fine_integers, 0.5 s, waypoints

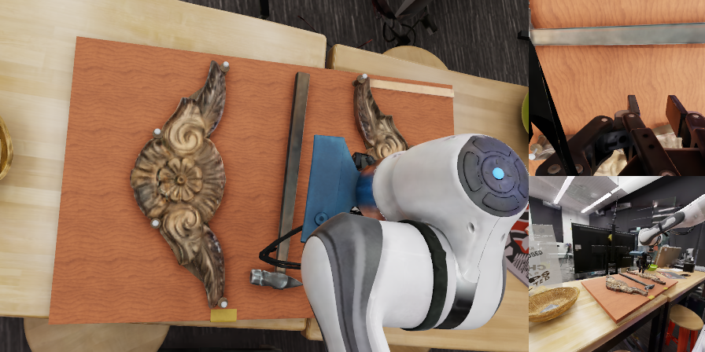R 479 -80 124, 0 -3 -100, 97 -22 0, 33. Camera 449 193 732, 12 -24 -96, -5 -97 24
47879,-7970,12358,24377,19441,-362,3257

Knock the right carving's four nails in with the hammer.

47001,-7014,12399,31311,9780,198,3331
